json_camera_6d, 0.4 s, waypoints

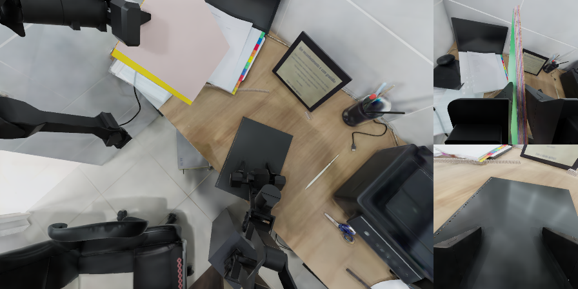R 144 77 747, 7 -73 68, 100 7 -2, 86. L -147 -257 400, 66 -32 68, 71 56 -43, 7. Camera 762, 0 -20 -98
{"right": {"position": [0.144, 0.077, 0.747], "rotation": [0.036, -0.683, -0.730, 0.997, 0.073, -0.019], "gripper": 0.086}, "left": {"position": [-0.147, -0.257, 0.400], "rotation": [0.245, -0.762, -0.599, 0.708, 0.563, -0.426], "gripper": 0.007}}

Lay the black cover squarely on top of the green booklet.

{"right": {"position": [0.127, 0.068, 0.752], "rotation": [0.053, -0.690, -0.722, 0.995, 0.095, -0.018], "gripper": 0.086}, "left": {"position": [-0.147, -0.258, 0.399], "rotation": [-0.162, -0.946, -0.282, 0.726, 0.080, -0.684], "gripper": 0.000}}
